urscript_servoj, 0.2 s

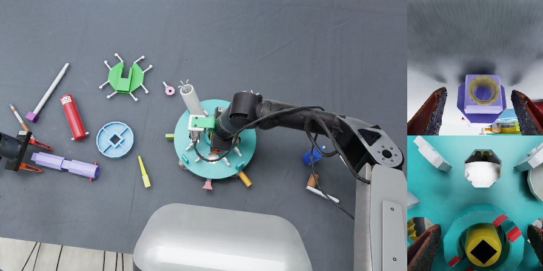R joints 24 167 -85 -17 -73 -6, 422 16 66, 0 26 -97, 100 -2 -1, 74. L joints -9 110 -107 -38 65 -66, 319 485 19, -8 -58 -81, 99 -14 0, 56. Camera 159 23 1027, 26 3 -96, 10 -99 0
servoj([0.4110, 2.9223, -1.4817, -0.3008, -1.2760, -0.1029]) # right
rq_move(27) # right
servoj([-0.1550, 1.9132, -1.8629, -0.6556, 1.1368, -1.1488]) # left
rq_move(84) # left

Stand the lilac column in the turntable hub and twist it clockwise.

rq_move(26) # right
servoj([-0.1535, 1.9131, -1.8620, -0.6575, 1.1349, -1.1442]) # left
rq_move(93) # left
